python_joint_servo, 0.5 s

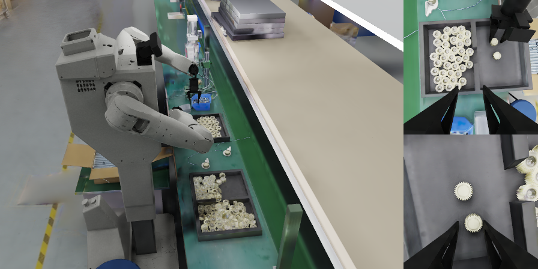R joints -54 10 107 81 -87 -50 -32, 255 393 26, 6 37 -93, 98 -18 -1, 45. L joints 45 95 -76 -94 23 -18 64, 373 550 156, -5 -46 -89, -100 9 1, 47. Camera 130 -1469 1299, 12 82 -56, 99 -14 0
right.servo_j([-0.948, 0.183, 1.861, 1.417, -1.513, -0.877, -0.566])
right.gripper.move(0.045)
left.servo_j([0.779, 1.662, -1.325, -1.648, 0.404, -0.319, 1.113])
left.gripper.move(0.047)

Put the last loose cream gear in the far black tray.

right.servo_j([-0.946, 0.182, 1.858, 1.418, -1.512, -0.874, -0.578])
right.gripper.move(0.047)
